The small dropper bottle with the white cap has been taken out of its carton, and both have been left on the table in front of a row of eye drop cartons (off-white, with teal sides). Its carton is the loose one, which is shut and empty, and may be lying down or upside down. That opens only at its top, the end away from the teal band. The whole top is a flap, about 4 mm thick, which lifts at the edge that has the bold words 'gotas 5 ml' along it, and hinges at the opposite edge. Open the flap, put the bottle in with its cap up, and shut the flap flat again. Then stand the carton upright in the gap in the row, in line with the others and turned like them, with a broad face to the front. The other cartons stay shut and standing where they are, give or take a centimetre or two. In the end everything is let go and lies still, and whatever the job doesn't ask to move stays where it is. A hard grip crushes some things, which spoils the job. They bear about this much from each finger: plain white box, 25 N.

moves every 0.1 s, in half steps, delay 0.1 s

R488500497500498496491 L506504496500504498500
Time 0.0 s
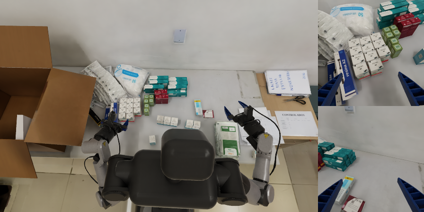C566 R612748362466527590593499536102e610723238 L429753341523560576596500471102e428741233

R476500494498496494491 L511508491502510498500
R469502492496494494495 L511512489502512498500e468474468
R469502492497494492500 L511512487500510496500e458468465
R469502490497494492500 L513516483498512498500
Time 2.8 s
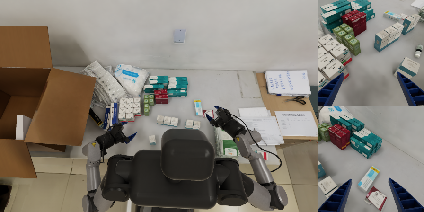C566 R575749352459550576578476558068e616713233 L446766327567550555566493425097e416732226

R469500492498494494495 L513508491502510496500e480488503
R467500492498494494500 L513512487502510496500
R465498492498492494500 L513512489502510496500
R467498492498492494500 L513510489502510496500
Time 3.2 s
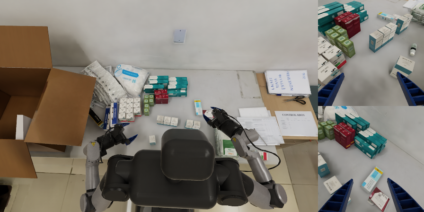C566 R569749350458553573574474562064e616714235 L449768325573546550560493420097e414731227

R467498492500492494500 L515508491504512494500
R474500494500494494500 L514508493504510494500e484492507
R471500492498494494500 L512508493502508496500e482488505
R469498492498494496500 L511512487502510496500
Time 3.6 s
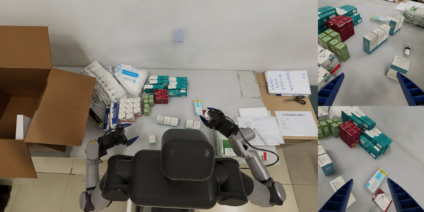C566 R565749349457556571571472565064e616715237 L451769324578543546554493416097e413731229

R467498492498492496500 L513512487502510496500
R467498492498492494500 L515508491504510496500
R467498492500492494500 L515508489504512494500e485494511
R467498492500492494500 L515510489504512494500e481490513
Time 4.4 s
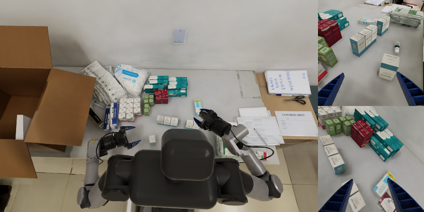C566 R554749346455561565562469572064e616717244 L456773319586537536541494409097e410730232

R467498492500492494500 L515508491504512494500e481492517
R467500492498492494500 L513512489504510496500
R467498492498492494500 L513510489504510496500
R472496494500494496500 L511506491502508496500
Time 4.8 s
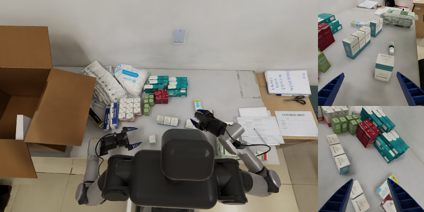C566 R548750345455565562557467575064e616718249 L459775317590533530534495406097e407730236

R472496494500494496500 L512506493502508496500e485494519
R469500492498492496500 L514510493504510496500e481492523
R467498492498492496500 L511514491502512496500
R469498492498492494500 L513512491502512496500
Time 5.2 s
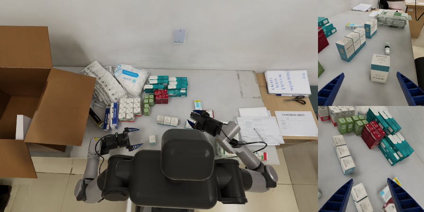C566 R542750343455567559552467579064e615719254 L462777315593529524526496404097e406730239

R467498492500492494500 L514510493504510496500
R470496494500494496500 L514508493504510496500e489496523
R471498492498494496500e502490532 L512508493502508496500e484492525
R482498497e509482523 L506508496
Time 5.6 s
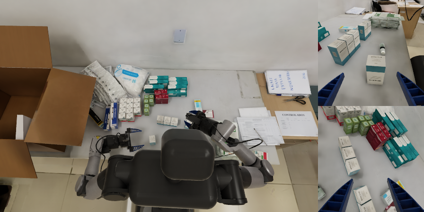C566 R537750342455569556548466581064e613720260 L464779313595526519520498402097e405730243

R488498497500494496500 L506510498500504498500
R484498495 L504510502502504496500
R482500495500496498500 L506510502502504496500e491496523
R482500495500496498500e506486524 L506510502e487492521
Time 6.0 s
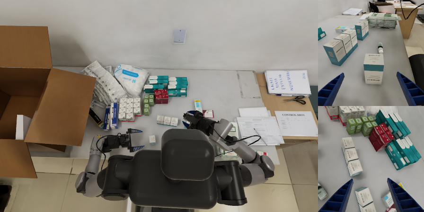C566 R535750341455571554545466582064e614718264 L465781313596524516517498401097e405730246

R486500497500496496500e510478527 L504512498500504500500
R488498497500494496500 L504510500
R488498497 L504508502502504498500
R490500497500498498500 L506506500
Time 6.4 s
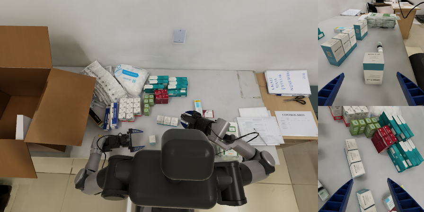C566 R531749340454572553542465584064e615715269 L466783313596523514515499401097e403730249

R490502497500498498500e505482522 L506506502e491494517
R488500497500496498500e509476523 L504508500502502498500e489490517
R492500497 L502508498
R490498497500498498500 L502508500500504500500
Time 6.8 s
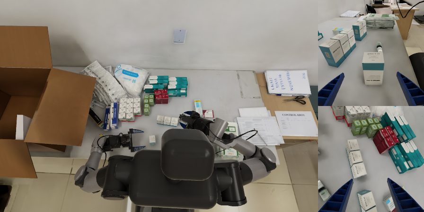C566 R530750340455572552541465584064e615713271 L466784313597522513514499401097e403729252

R490500497498498498500 L502506500
R488498497e503482522 L504506502
R490500497500498498500e505478522 L506508500500502498500
R494500498500496496500 L504508500e497496520
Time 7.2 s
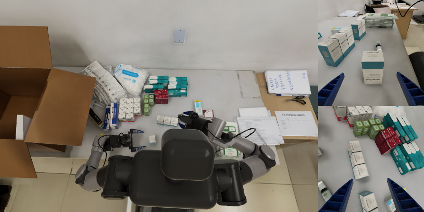C566 R528750339455573551540466585064e615712274 L467786313597522512512499401097e403730254

R490500497 L504506500502502498500e493494520
R494500498 L500506498
Re505486510
Re506484508
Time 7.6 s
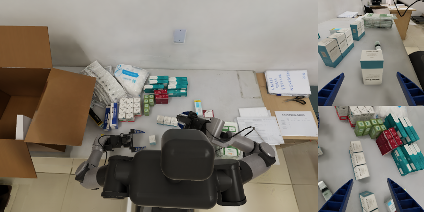C566 R526750338455574550539466586064e615710277 L467787313597521511511500401097e403729256

hold
hold
hold
L512506501500502500494
L522512501500502500494
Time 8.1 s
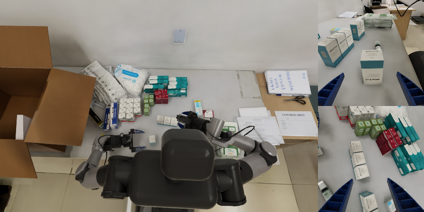C566 R527750339455574550538466586064e616709277 L468787313597521511511500401094e403730256

L526516498
L522518499
L518514499
L518510501500500500494
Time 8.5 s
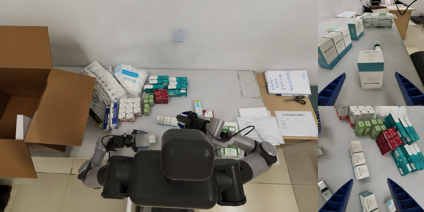C566 R527750339455574550538466586064e616709277 L472790313597520510510500401091e405732257

L518508501500500500494
L518508501500500500492e501500510
L516510501500500500495e499498510
L514508499
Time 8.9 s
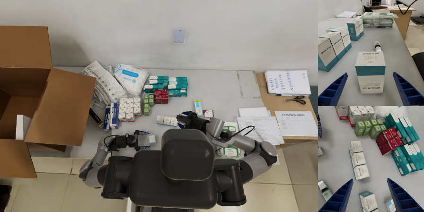C566 R527750339455574550538466586064e616709277 L476791313597520511511500401083e406732258

L514506501
L512504501
L510504499500500500494
L510506499500500500494
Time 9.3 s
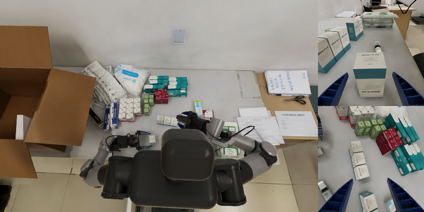C566 R527750339455574550538466586064e616709277 L478792313597520511511500401080e407733259

L510506499500502500492
L510504501500500500495
L510504501
L510504499
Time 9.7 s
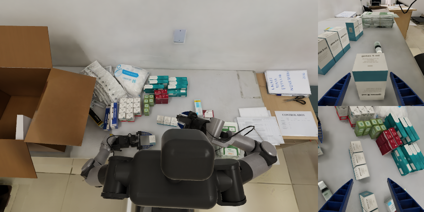C566 R527750339455574550538466586064e616709277 L480793314597520511511500401072e408734259

L510506497
L508504499
L510504499
L508502501
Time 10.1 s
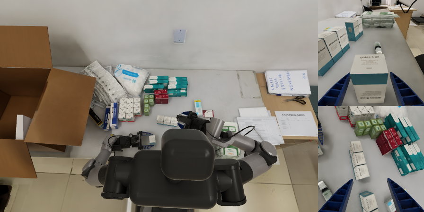C566 R527750339455574550538466586064e616709277 L481794314597520511511500401072e409734259

L508502499500502502494
L508504501500502502494
L508504501500500500495
L506502500500500500487
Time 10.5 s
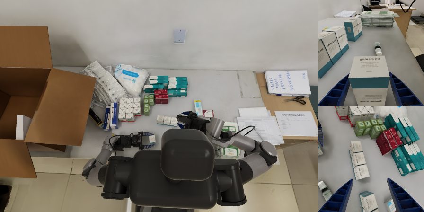C566 R527750339455574550538466586064e616709277 L483794314597520510510500401066e409735260

L502502498500500500487
L500502498500500500487
L500502498500500500488
L500500500500500500491
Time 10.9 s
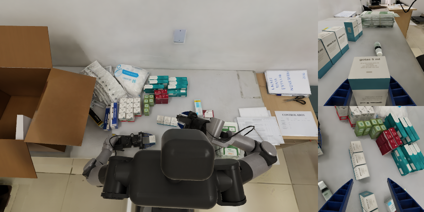C566 R527750339455574550538466586064e616709278 L483794314597520510510500401050e409735259

L500500500500500500493
L500500500500500500494
L500500500500500500494
L500500500500500500504
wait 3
R494500500500496498500 L500488500498496500500
R490500499500492496500 L498476502498492500500
R488502497498492496500 L496470502498490498500
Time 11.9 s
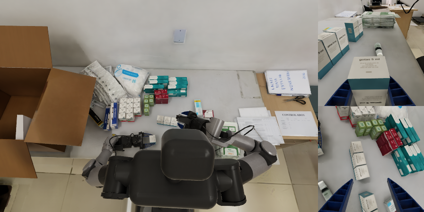C566 R525749338454574549535465587064e615708279 L484792314597520513513500401050e408734257

R488502497498492496500e496480526 L496470502498488498500
R486502497498492496500e498476530 L498472502498488498500
R492502501498494496500 L498478500498492498500
R490502499498494496500 L494478506498490498500
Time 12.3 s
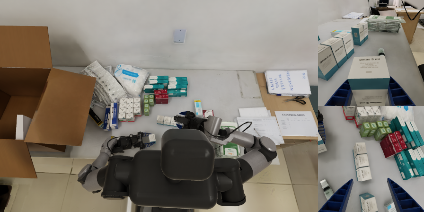C566 R523750338454576545530466589064e614705284 L483787314596519519520498402050e405731251

R488502499498492494500 L489476515496484498500
R484502497496490494500e490482531 L489476517496482498500
R482500497498490494500e492476531 L489478517496482496500
R490500501500494496500 L493482512498488496500
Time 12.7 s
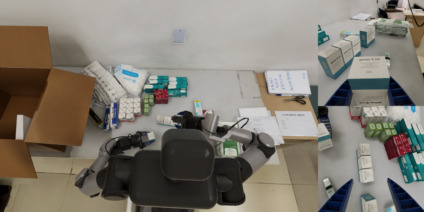C566 R520750337454579541524466591064e613704287 L482783317594518529530495405050e404730247

R490502499498494496500 L491484513496488498500
R486502497496492496500 L489480517496484498500
R482500497498490496500e488478527 L487478519496482498500
R484500497498490494500e490474529 L489478519496482496500
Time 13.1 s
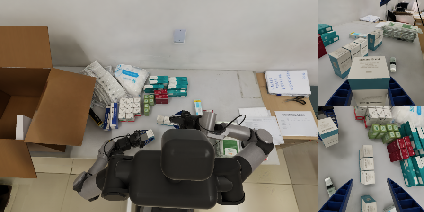C566 R517750336454580537518467593064e611702292 L480779320591518538539493408050e403728242

R490502499498494494500 L491484513498488498500e507500478
R488500499498494496500 L491484513496488498500
R486502497498492496500 L489480519496484496500
R484502497498490496500e487478523 L489478519498482496500
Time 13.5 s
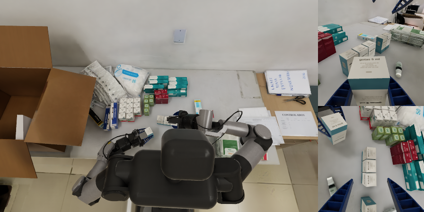C566 R515750336454582534512468594064e608698296 L478775324587518546549490413050e404727238

R484502495496490494500e488472525 L489480519496482496500
R492500501498494494500 L493484512496488498500
R484500499498490494500 L496492506469488478500
R476502494496486492500 L498498502437486458500
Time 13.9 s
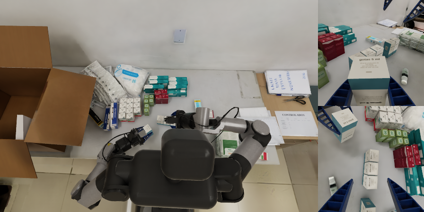C566 R512750335455585529505470595064e606695301 L476772327582517555557481420050e403726234

R476500496498488494500e476478528 L502502500444488463500
R476500498498486496500e480472525 L502500500446490463500
R476502496496484494500 L502498498433488454500
R478500497496486496500 L500500500444490463500
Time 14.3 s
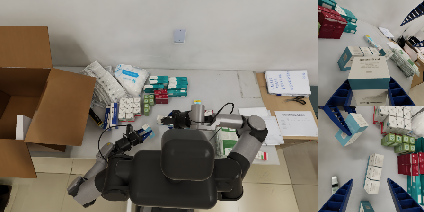C566 R506750333456587521492473596064e600692306 L476772327582517555548427451050e399722238

R476500496496486496500 L502502500444488463500e493494508
R476502496496484496500 L502500500433486456500e493494510
R476502496496486496500e475478520 L502498500446490463500
R478502497496488496500e475474522 L500498500446490463500
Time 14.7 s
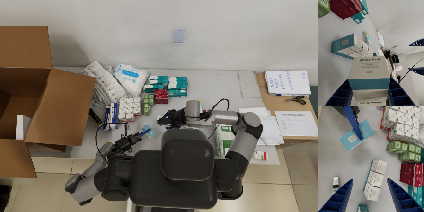C566 R502750332456589515482475595064e596691309 L476772327582517555529405487050e397720240

R476500498496484494500 L500500502433486456500
R478500495496486496500 L500502500444488463500
R476500496496486496500 L502502500446488463500
R474502494496484496500 L500502500433486456500
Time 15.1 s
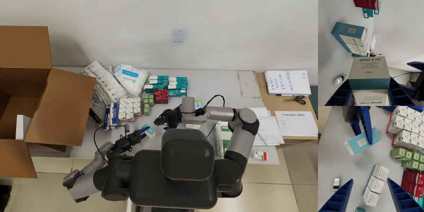C566 R497751331458590506470479593064e589687313 L476772327581517556495407536050e394718244

R476500496496486496500e471480516 L500502500444490463500
R480502495496488496500e473478514 L500502500450490465500
R480502499498488496500 L500500500446488463500e497496510
R478502495496486496500 L500500500446490465500
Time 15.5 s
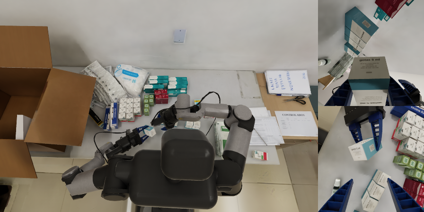C566 R492751330459591500461482590064e584685316 L476772327581517555467436569050e392716248

R486502497496492498500 L500498502467494478500
R486504499498494498500 L502500500473494480500
R486506497498494498500e482486507 L500500500466494476500
R484506497498494498500e480484507 L500502500467494478500
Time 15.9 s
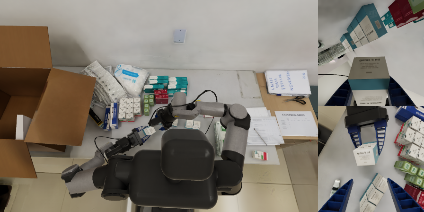C566 R489751329461592496455485588064e580684317 L476772327582517555454463580050e392715249

R488506501498494498500 L498500502471494482500
R488506499498494500500 L500500500471494482500
R490506499498496500500 L500500502475496484500
R490506499498496498500 L502500500487498491500
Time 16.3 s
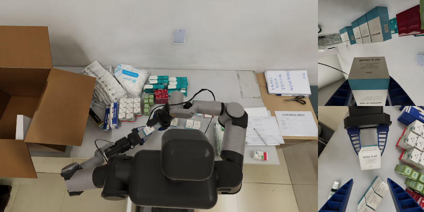C566 R487752329461592494452486587064e577683318 L476772327582517555447484583050e391714251

R490506499 Le502502494
R492506499498496500500e490490503
R494506498e492488503
R496506502
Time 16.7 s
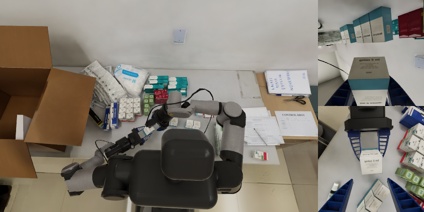C566 R485754329462592492450487585064e574683319 L476772327582517555446488584050e391714251

R494506500500498498500
R490506499498496498500
R492504499
R492506499498498500500
